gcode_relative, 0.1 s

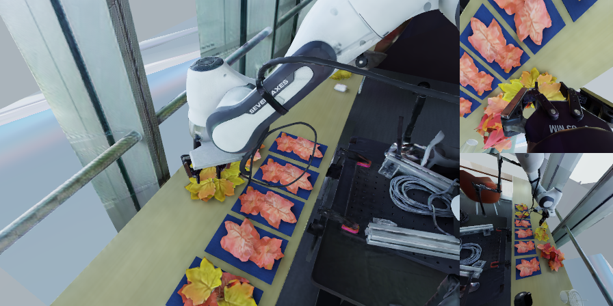R 658 215 106, 5 1 -100, 64 77 5, 58. Camera 345 637 682, 37 -64 -68, -87 -50 0

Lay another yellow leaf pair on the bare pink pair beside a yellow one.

G91 G1 X-1.8 Y1.8 Z0.0 A0.0 B0.0 C0.1 S36.1
